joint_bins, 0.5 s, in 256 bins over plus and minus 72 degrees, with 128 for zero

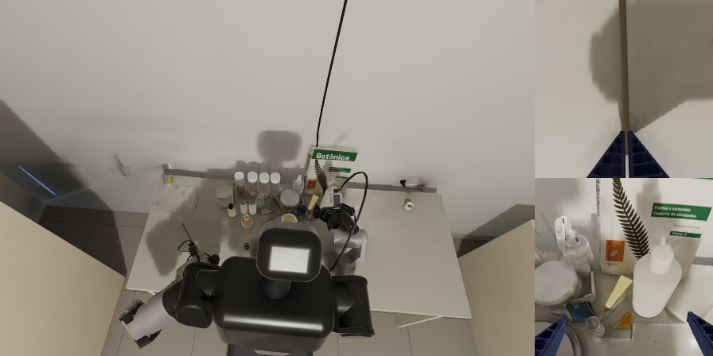R joints -11 -7 -7 -138 -14 87 -94, 440 -220 228, 81 12 -58, 15 -99 0, 103. L joints 20 49 -25 -137 8 81 10, 176 309 14, 28 20 -94, 59 -81 0, 5. Camera -161 16 1408, 52 3 -86, 8 -100 1

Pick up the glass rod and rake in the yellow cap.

128 128 128 128 128 128 128 255 125 140 139 124 145 132 135 0
